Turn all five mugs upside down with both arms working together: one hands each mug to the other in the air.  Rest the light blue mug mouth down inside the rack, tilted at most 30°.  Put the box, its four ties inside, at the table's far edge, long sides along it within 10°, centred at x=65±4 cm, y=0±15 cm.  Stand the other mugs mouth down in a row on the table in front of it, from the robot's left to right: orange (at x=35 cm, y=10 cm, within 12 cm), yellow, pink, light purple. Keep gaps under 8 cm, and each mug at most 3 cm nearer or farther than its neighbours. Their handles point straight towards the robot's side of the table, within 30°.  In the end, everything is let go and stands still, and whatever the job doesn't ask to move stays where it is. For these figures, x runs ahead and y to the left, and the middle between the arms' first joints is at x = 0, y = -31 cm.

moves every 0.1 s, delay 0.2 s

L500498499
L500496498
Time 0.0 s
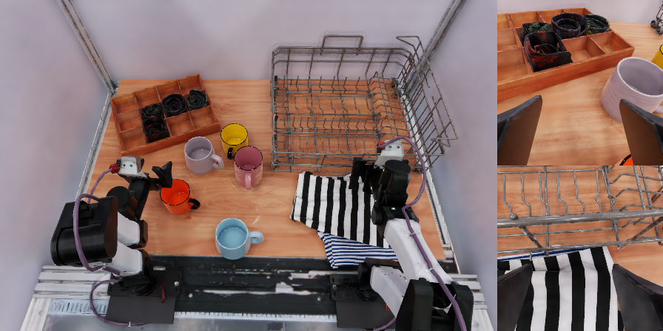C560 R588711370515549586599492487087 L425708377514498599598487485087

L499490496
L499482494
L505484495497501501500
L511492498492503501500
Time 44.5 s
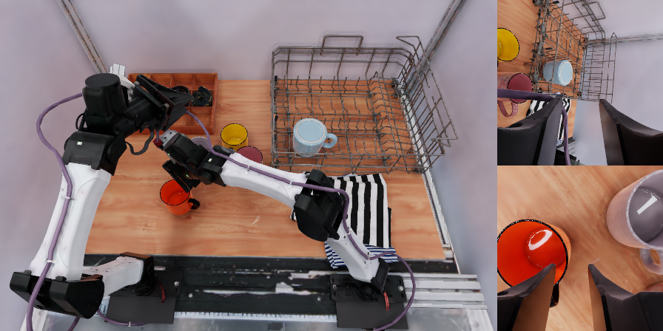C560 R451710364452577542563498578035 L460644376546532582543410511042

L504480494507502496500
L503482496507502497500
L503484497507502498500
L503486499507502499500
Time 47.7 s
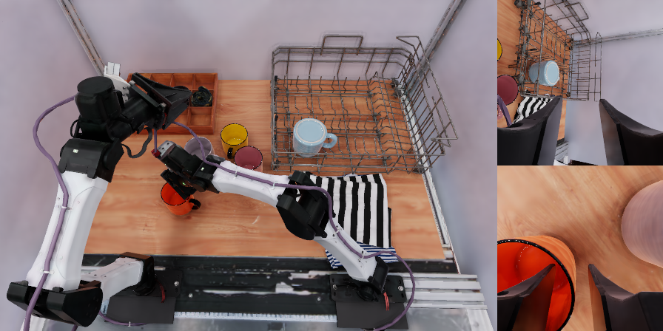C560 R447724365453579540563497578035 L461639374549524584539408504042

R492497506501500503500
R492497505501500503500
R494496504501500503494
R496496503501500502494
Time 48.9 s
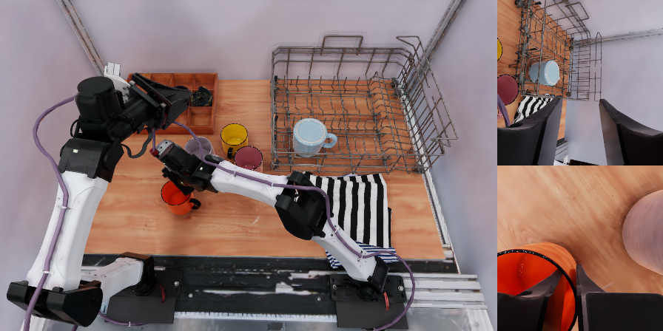C560 R445724366451577541562498578010 L461639374549524584539408504042

R508477496
R512467493499502502491
R515463493496505507491
R516459494493509512491
R514455498491513518491
R507451504491516524491
R501446508491517528491
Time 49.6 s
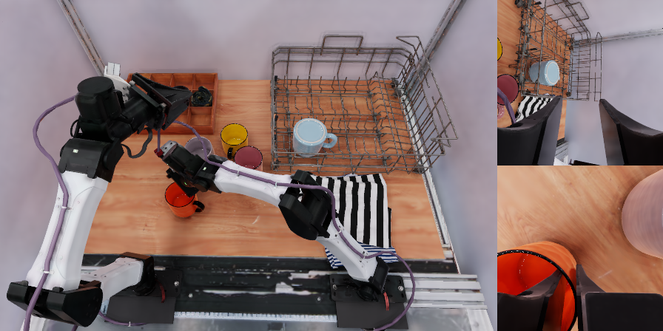C560 R451724363454580538567503574009 L461639374549524584539408504042

R496441509492517531492
R494437510492516533492
R493435510493516535492
R494433510492515535492
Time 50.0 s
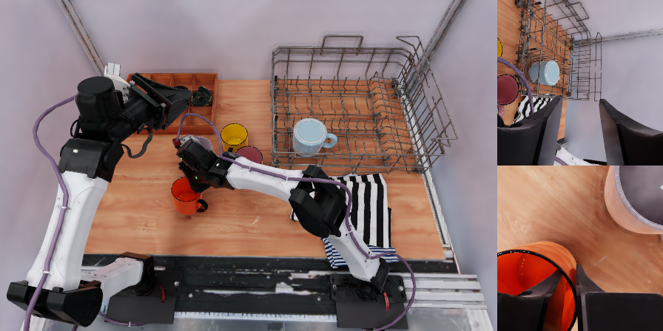C560 R455721366450578538577521560009 L461639374549524584539408504042

R495431511493515536492
R496428512493514536492
R498427512493514537492
R500424513494513537492
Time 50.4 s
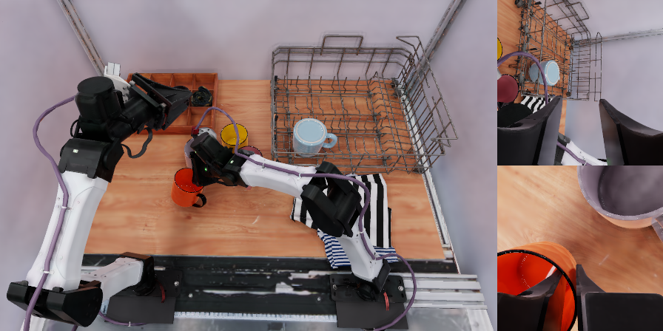C560 R458716369441571540580542544009 L461639374549524584539408504042

R502422513494513537492
R505420513494512537492
R501427509497508531492
R503427508498508531492
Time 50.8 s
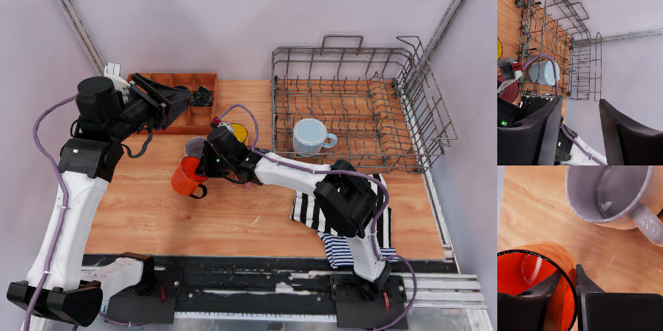C560 R462709373434562543574562526009 L461639374549524584539408504042

R506426508497508532492
R512425508496510534492
R517421511495511535492
R511426509499508530492
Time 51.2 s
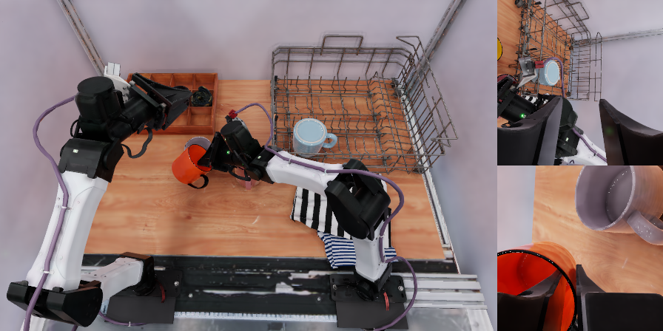C560 R467702376429553546563577510009 L461639374549524584539408504042

R512424508499508531492
R515426506498508531492
R522427506496509533492
R528426509495511534492
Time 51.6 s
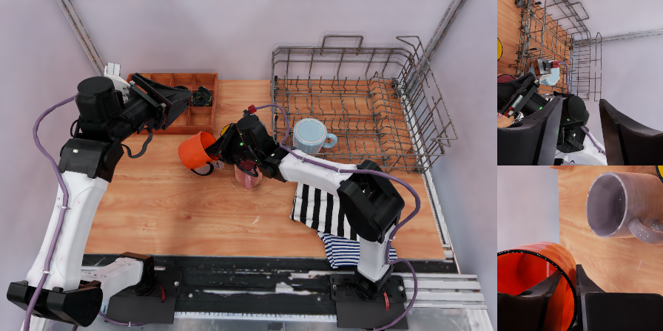C560 R471695380426545551551586498009 L461639374549524584539408504042

R520430506499508529492
R520430504499507529492
R521431502498507530492
R528433502496508531492
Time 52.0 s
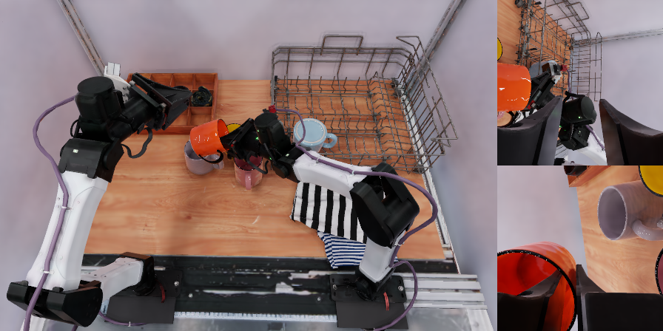C560 R479689384426537556534593483009 L461639374549524584539408504042

R532434504496510531492 L500504498500501497518
R531434504497509530492 L500508497501502494518
R520439499501506525492 L501517493501504488521
R511446496505502520492 L501519491503505482510
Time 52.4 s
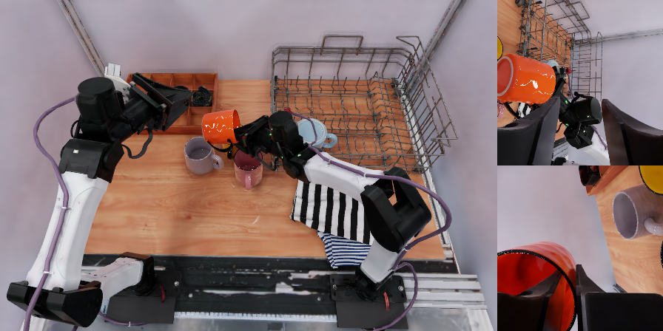C560 R487684387427531561515594469009 L462642373550526583538408505059

R504452493507500515492 L499518490505505480507
R502457492508499512492 L498511490507505480500
R503459492509499511492 L499501491508505483500
R503458492509499511492 L499495492509504485500
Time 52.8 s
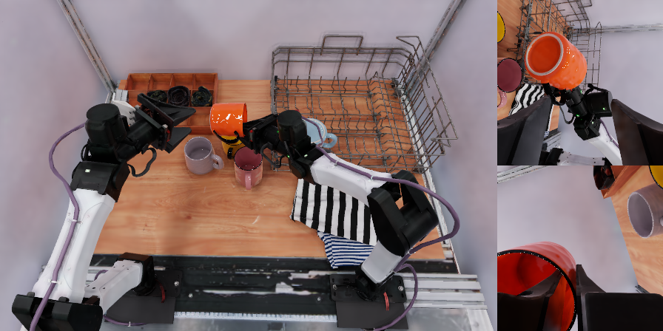C560 R489681388427528563506594465009 L462655369556521580525403508068

R502460493509498510492 L500491495508503488500
R501465495508499508492 L503491498507503491500
R500477498506499505492 L504491501506502493500
R500491501503500502492 L505493502505501494500
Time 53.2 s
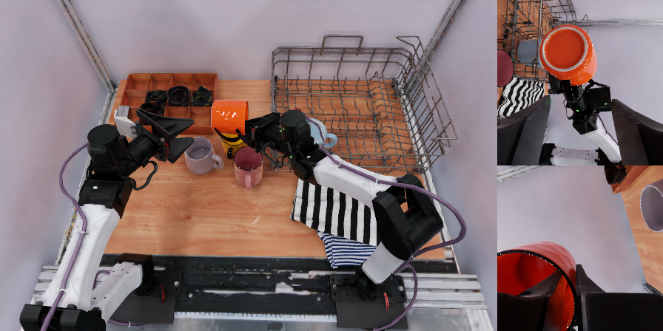C560 R490673386425519563499595470009 L463658366560512579514401504068

R499502502 L505497502503500495500
R499506503 L507498502503501495500
R499507503 L506497503503500495500
R499507503 L504497504503499496500
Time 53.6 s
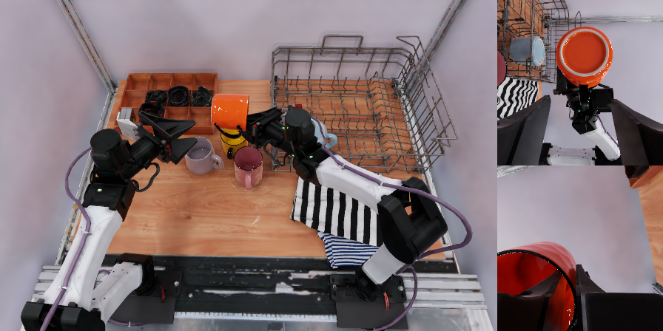C560 R490669385424515564496596474009 L465659366563508577509400502068

R499506503 L501495505503498497500
R499506502 L499494505503498498500
R499506502 L498494505502497498500
R499506502 L498495505501498498500
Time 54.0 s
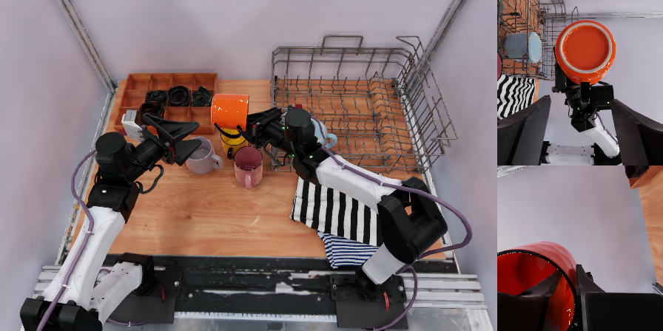C560 R490669385424515564497596474009 L466659366563506577508400501068

R500506502 L498496505501498498500
R500504502 L498496504
R500502501 L498497504
L499499504
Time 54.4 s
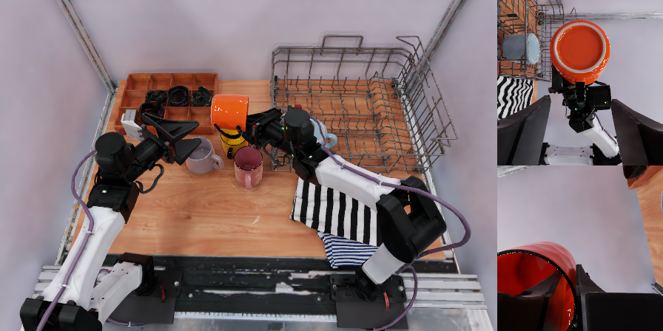C560 R489670386424516563497596473009 L466659366563505578507400500068

L499501503
L499502502
L500502501
hold
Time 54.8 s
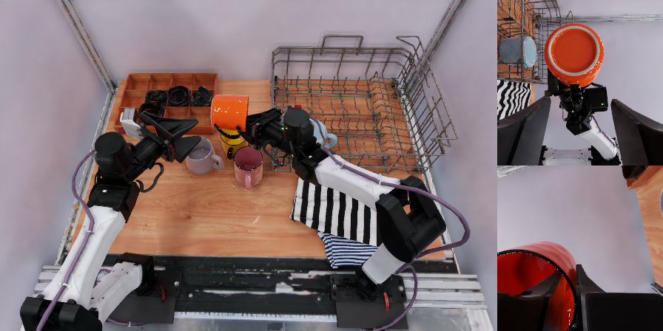C560 R489670386424516563497596473009 L466658367562503578506400500068

hold
hold
hold
hold
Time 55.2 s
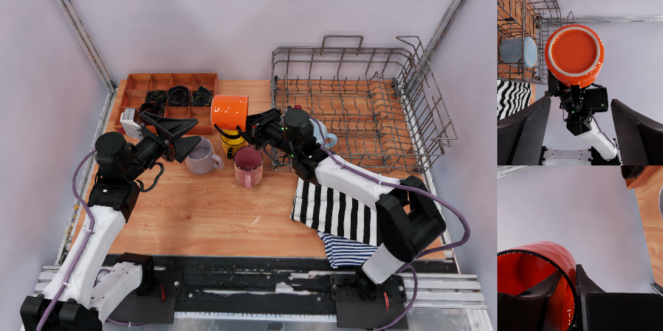C560 R489671386424516563498596472009 L466658367562504578506400500068

hold
L502503503498502499500
L504505507496503499500
L510505506497503499500
L516500503499503499500
L522492499502503498500
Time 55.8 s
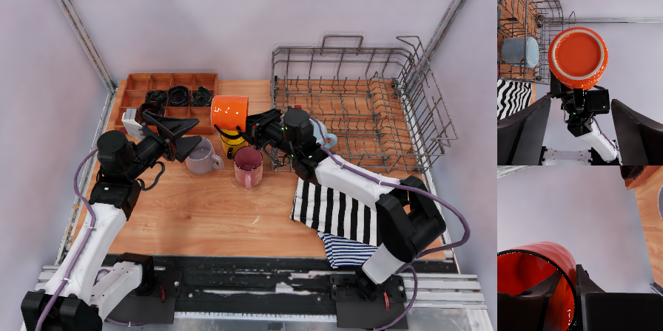C560 R489671385424517563498596472009 L466662369562507578506400505068

L523490501503503498500
L521491505503501499500
L518491508
L511488506503499499500
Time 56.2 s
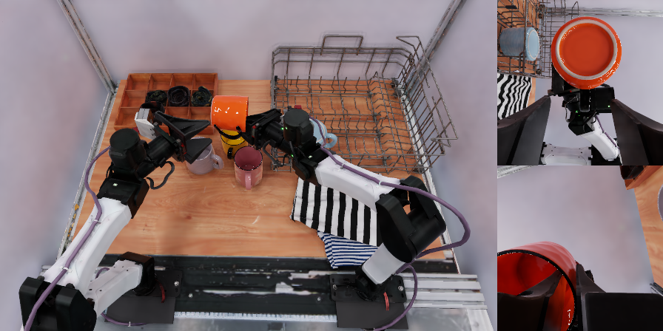C560 R489671386424516563498596472009 L474664369566508574506400506068

L509484506504499498500
L508482507505500498500
L509481506505501498500
L510482505504501498500
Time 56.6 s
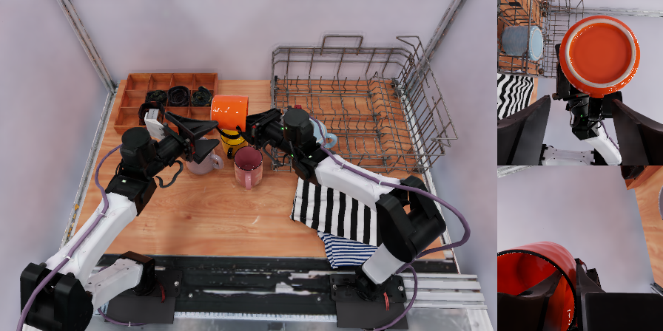C560 R489671386424516563498596472009 L477665371566510575506400507068

L509481504504501498500
L507480503505500498500
L506482503504501498494
L505483503504501499494
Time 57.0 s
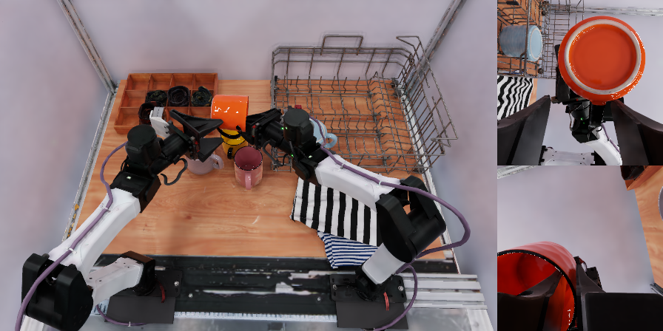C560 R490671386425516564498596472009 L480665372567510574506400507068

L504484502503501499485
L503485501503501499489
L502487499503500499479
R499498499 L501489499502500499485
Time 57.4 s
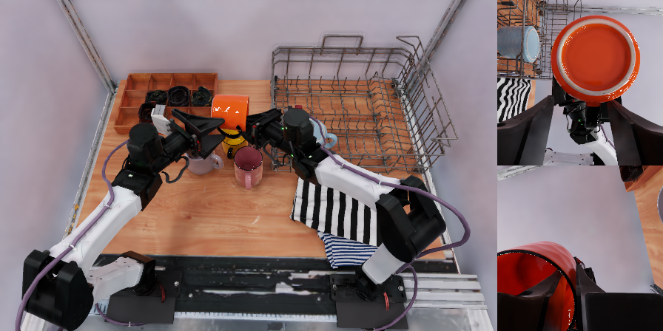C560 R490671386425517564498596472009 L480664373567508574506400505051

R499497499 L500490499502500499460
R499496499 L500492498501500500460
R499495499 L500494498500500501470
R499496499 L500495498501500501488
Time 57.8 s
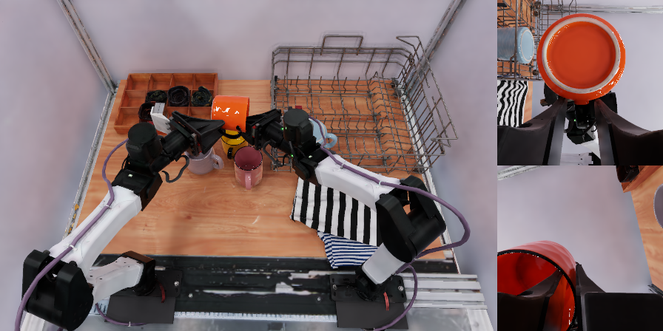C560 R490672386426518564499596472008 L481662373567506574504400505014

R499496499 L500495498502500502488
R499496499 L500495498502501502488
R499497499 L500496498502501503490
R499498499 L501496498502501503490
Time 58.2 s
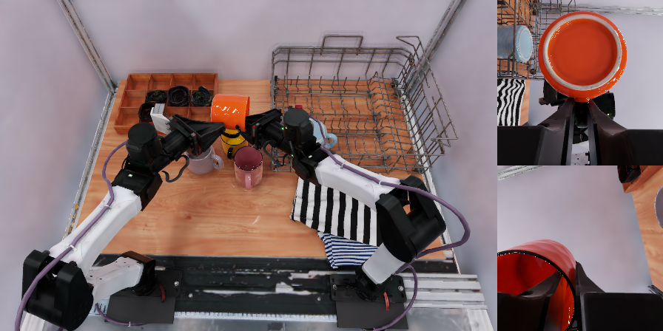C560 R490671386425517564499596473008 L481662373567506574503400505013

R499499498 L500498499
hold
R499502499
R500503499
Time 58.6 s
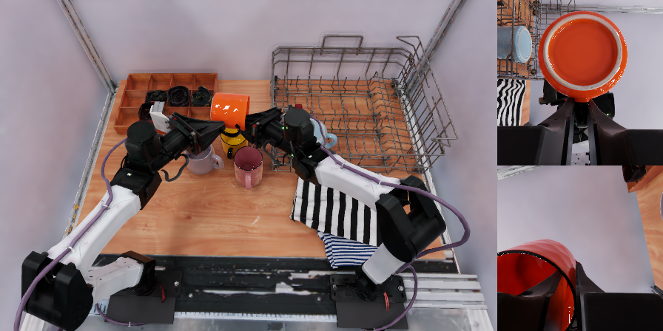C560 R490670386425515564497597474008 L480661372567506574504400504013

R500503499
R500503499
R500503499
R500502499
R500503499
R500503499
R500502500
R500502500
R500502500
R500503500499500500527
R500503500499500500527
R500502500500500499524
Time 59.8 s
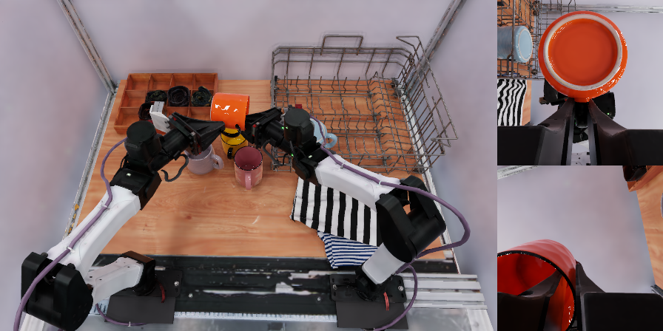C560 R489670386424515563496596473022 L480662372568507573508400503013

R502505502 L500493501499499495490
R502505502501502498500 L500493502498499494490
R502505502 L500493502498499494490
R502504502 L500493502498499494490
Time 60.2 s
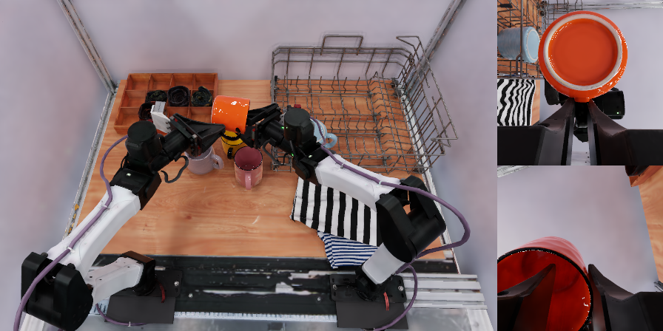C560 R489669385423515563496596472035 L480663372568509573510401502013

R502505502 L500493501499499495490
R502505502 L500492501501499496490
R506504500 L500492500502499497490
R510505497 L500493500503500498490
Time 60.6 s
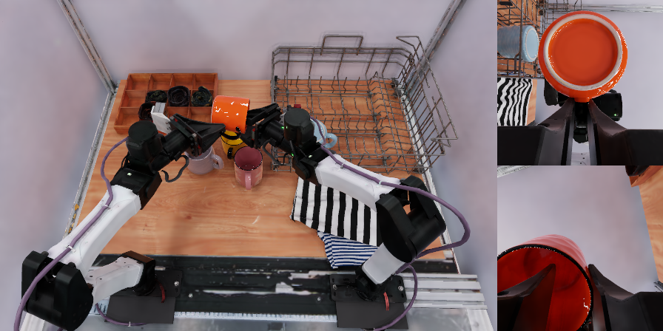C560 R489669385423514563496596473035 L480663372567509573507400506013

R520504490 L496493499503500499490
R530504484 L491494499503500499490
R541506487498502495500 L481497500503500501490
R547508492498502493500 L473498501503500502490
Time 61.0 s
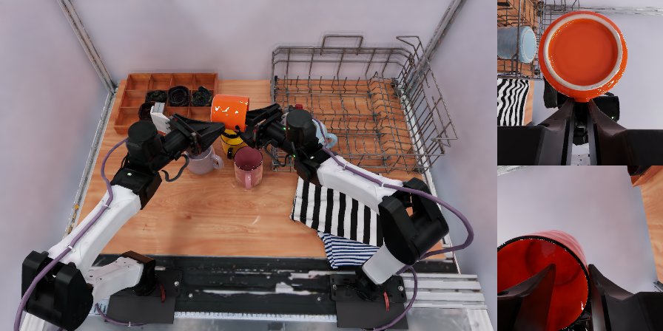C560 R493668383424513564495597474035 L480662373567508574506400506013

R536511496497501493500 L476500500502500503490
R527518510496502488500 L478510498502500509490
R516529522493501482500 L483517495503502514490
R511535527491501480500 L485519493503502515490
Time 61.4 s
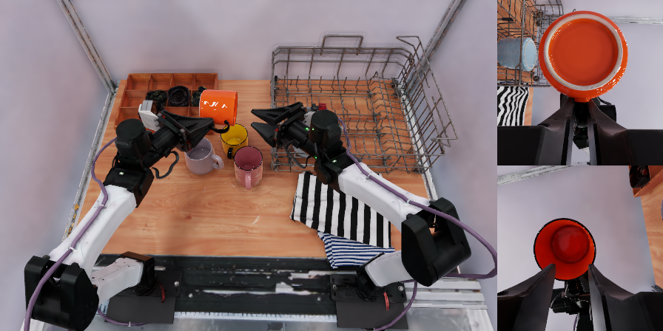C560 R506663383428511568496598480035 L472662376563507577505400504013

R511534535492501476500 L477525495503501520490
R509538534491499473500 L472530496503500523490
R506537525491498477500 L477526494503501520490
R505539521491497476500 L475527493503501521490
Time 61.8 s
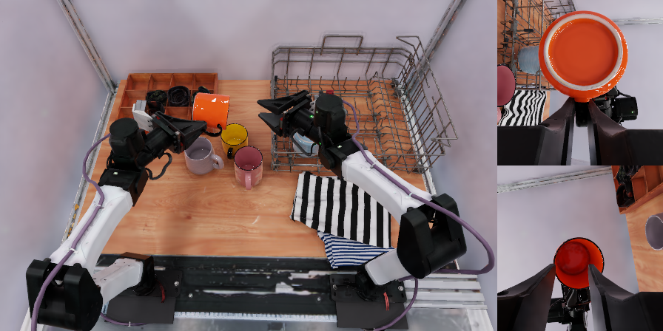C560 R508663394433523571512597480035 L466667377561514578520402503013

R505542516490496475500 L474528490503502522490
R503537514491496478500 L478525489502503520490
R504537512492495477500 L473528489501502521490
R504541509492495476500 L472531487500504522490
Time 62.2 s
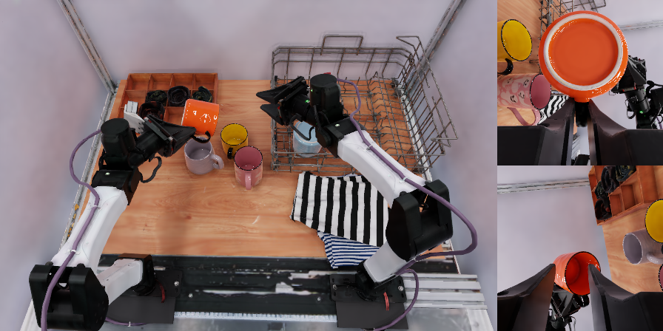C560 R508665401436534569530594481035 L456674378554523581537407501013

R504538508492495478500 L475527487500504520490
R503538506492494477500 L471528486500504521490
R502540503492494476500 L471528483500505521490
R502538502493495478500 L474525483500505519490
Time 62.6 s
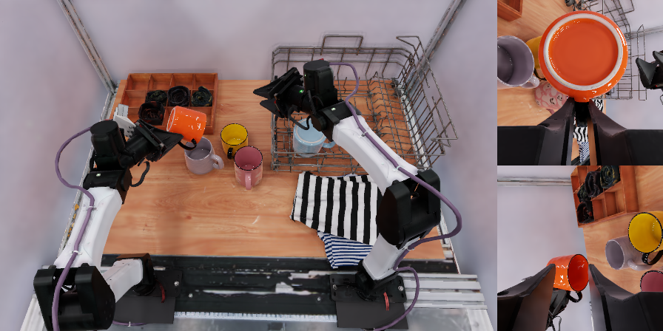C560 R507667404439544566546588484035 L447681377548532582553415502013

R500539499493494477500 L470525482499504520490
R499541497493493476500 L471525479499505521490
R497539496493492478500 L473523479498506519490
R496540494494492477500 L470522478498505519490
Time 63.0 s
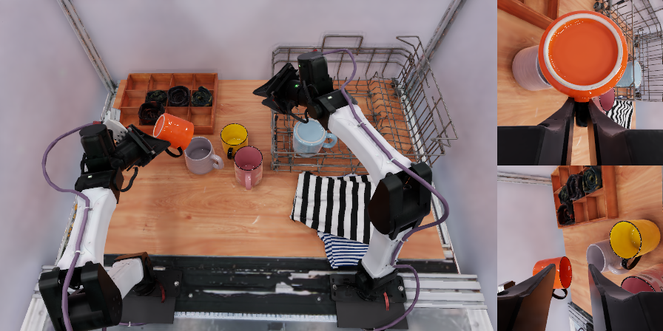C560 R507670407444553564560579488035 L436687375540540583568427502013

R498543492493492476500 L470522476498506519490
R498540493494493478500 L474519477498507518490
R498541492494492477500 L472517475498507518490
R499543492494492476500 L472516473498507519490
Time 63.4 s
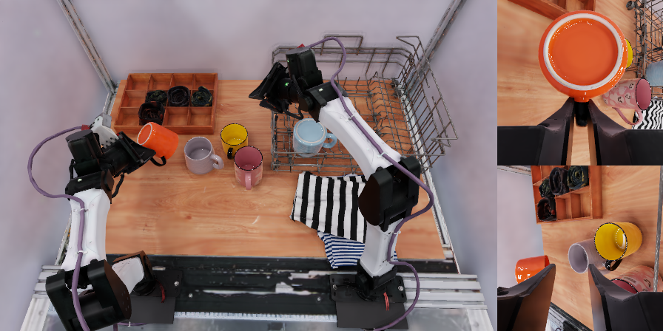C560 R504673408448560561573568495035 L423692372529547583581442505013

R500540492494492478500 L476514474498507517490
R499543491494492477500 L475512473498507518490
R500544490494491476500 L475512472497508518490
R501542491494493477500 L477511473497507516490
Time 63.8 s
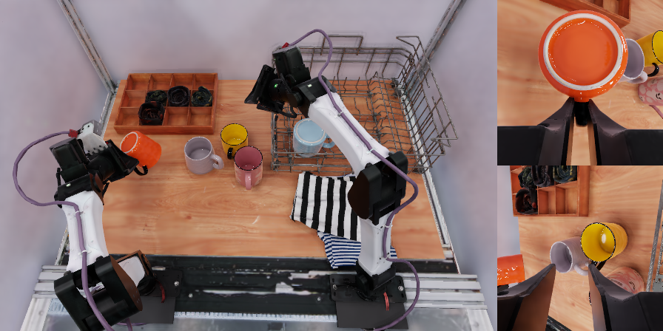C560 R502678408454567558583555502035 L412695368519553583590458506013

R500544491494492476500 L476510471496507517490
R502546490494492475500 L477508469496509518490
R503543491495493477500 L482506472496508516490
R504546490495492476500 L481505470496509517490
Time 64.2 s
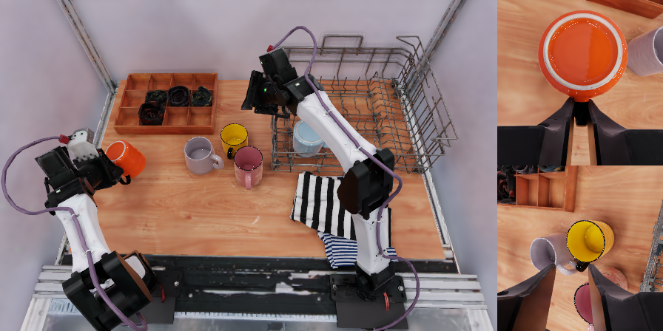C560 R498683408460573556591541511035 L401698361509558581597476507013

R504547491495492474500 L481505469496509518490
R505542493495493477500 L485504471496509515490
R505545493495494476500 L494514478497508510490
R508547490494494477500 L506523487497509504490
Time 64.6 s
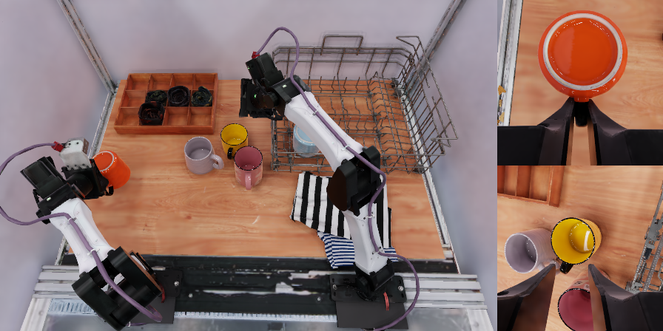C560 R496690408468577555595525520035 L391699354498561579600495507013

R508544492495495477500 L512530491498508500490
R508538491495496481500 L511525493499506498490
R508536493495497484500 L509512497501505499490
R510534494494499487500 L507501500502505499490
